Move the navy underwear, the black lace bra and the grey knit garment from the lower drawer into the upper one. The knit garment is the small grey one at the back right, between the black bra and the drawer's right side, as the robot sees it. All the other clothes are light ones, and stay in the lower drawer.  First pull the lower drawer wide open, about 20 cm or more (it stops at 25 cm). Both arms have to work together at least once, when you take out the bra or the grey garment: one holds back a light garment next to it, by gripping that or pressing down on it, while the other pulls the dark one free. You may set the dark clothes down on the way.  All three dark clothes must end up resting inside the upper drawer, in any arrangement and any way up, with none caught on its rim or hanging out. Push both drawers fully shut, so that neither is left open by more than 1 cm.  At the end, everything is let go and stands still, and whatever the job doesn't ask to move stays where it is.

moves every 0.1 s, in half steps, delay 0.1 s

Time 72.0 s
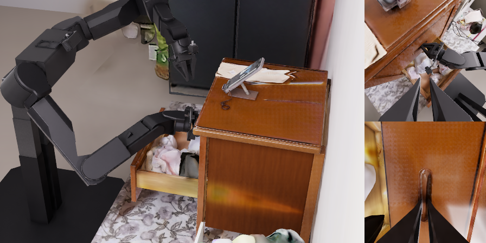C533 R532792684599514500514401499011e427798634 L509759713529582451414500449020e469711810

R511502487
R509502487
R505504488
R504502491
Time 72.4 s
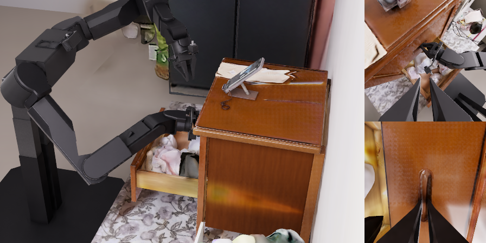C533 R533792684599514499514401499011e428798634 L509759713529582451414500449020e469711810

R504502491
R502502491
R502502491
R503502495
R503502495
R502500493
R502500493
R503502495
R503500495
R502502493
R502502493
R502502493
R503500495
R481498499
R459494500
R445490504507498504500
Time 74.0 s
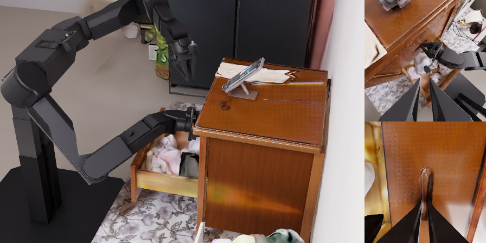C533 R533792683599515497515401500011e428798635 L509759713529582451414500449020e469711810

R439490511515496509500
R449488511522500515506
R456488505526500520506
R461486502528502522507
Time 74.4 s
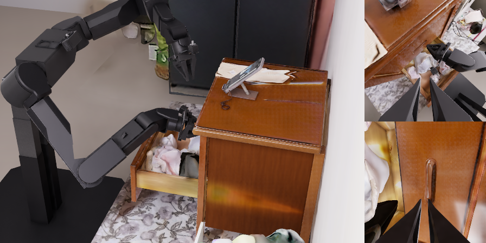C533 R524794680596527493527404490014e424801633 L509759713529582451414500449020e469711810

R460486504528502522500
R461488510530500521505
R463490507530502519500
R464490503528504520500
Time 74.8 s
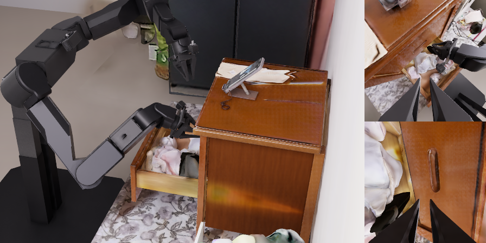C533 R518794676588547495543415471021e422804634 L509759713529582451414500449020e469711810

R462492506528502522500
R464490505528502520505
R466494503526504520505
R470500504528506520506
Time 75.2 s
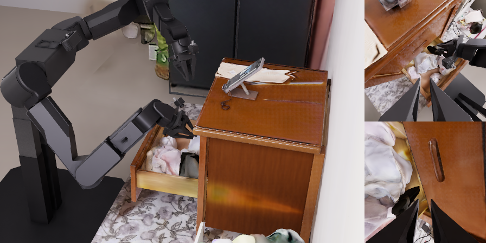C533 R512795674578562500555430454025e421806637 L509759713529582451414500449020e469711810

R474502504527508518500
R481506505524510512505 L505528495
R486508510520508507500e489500490 L507556488
R487508514518508508500e490494484 L504580484
